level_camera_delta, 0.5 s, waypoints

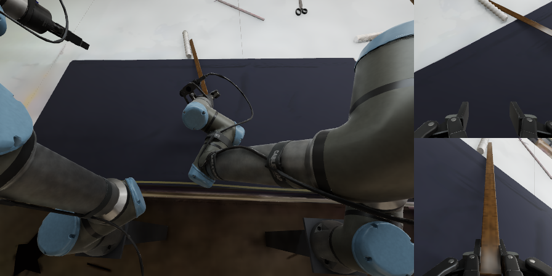R -26 624 532, 9 62 78, 83 -49 29, 24. L -478 398 612, 26 88 39, 83 0 -55, 58. Camera 726, -4 88 47, 100 5 0

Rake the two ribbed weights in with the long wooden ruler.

R494502498500500500477 L500500500500500499501
